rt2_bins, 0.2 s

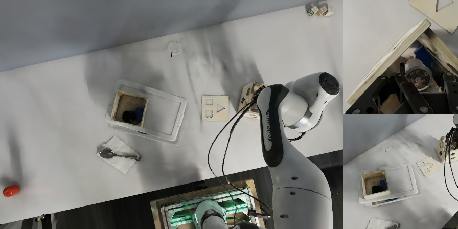R 517 -309 105, -5 14 -99, 94 34 0, 47. Camera 519 84 963, 4 0 -100, -21 -98 -1

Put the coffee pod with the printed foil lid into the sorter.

0 129 127 127 127 127 128 78
